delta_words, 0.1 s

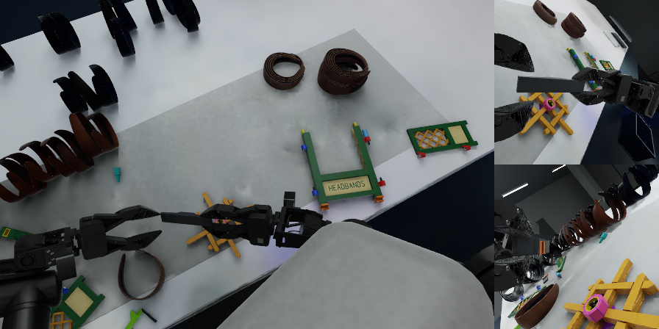R -102 726 149, -97 22 13, 8 74 -67, 26. L -220 721 140, 87 41 29, 3 54 -84, 40. Camera 872, 0 93 38, 100 0 0

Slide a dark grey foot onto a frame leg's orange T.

R left 1 down 1 near 2 tipaway 20 ccw 5 tipright 3 close 26 L tipaway 0 open 1
